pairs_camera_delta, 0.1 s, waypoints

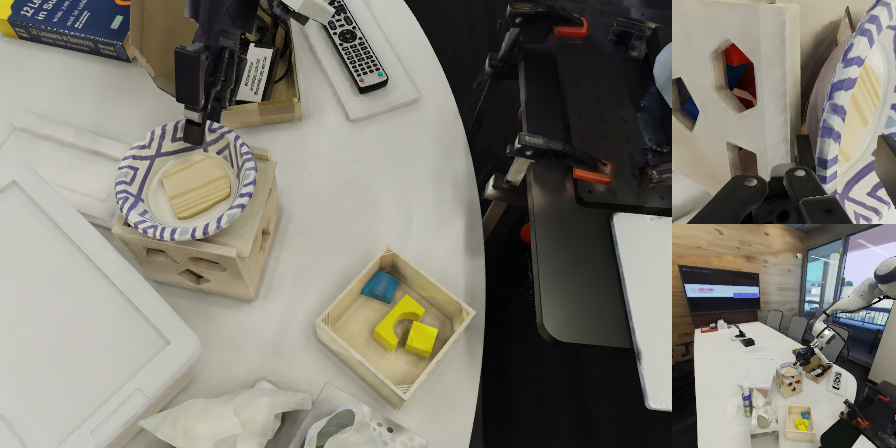R -149 -102 629, -23 93 29, -20 24 -95, 38. Camera 680, 0 -46 -89

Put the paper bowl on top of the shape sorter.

position x=+11 y=-25 z=+3 rotation rx=+0.4 ry=+0.4 rz=-0.1 grip=-1
